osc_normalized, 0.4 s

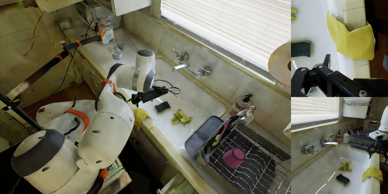R 354 -50 292, -3 -2 -100, -99 15 3, 88. Camera 60 -463 1006, 36 50 -79, 81 -59 0

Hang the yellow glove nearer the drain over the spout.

[-0.115, 0.025, -0.052, 0.002, 0.008, 0.120, -1.00]
